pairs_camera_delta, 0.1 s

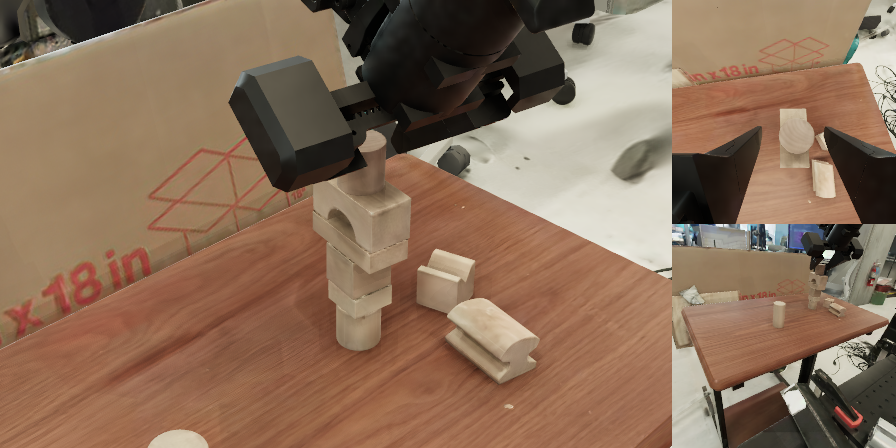R 15 -42 649, -32 43 85, 83 -31 47, 57. Camera 457, 0 -84 -54

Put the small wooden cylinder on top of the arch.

position x=+1 y=-1 z=-3 rotation rx=+0.0 ry=+0.0 rz=-0.1 grip=-1
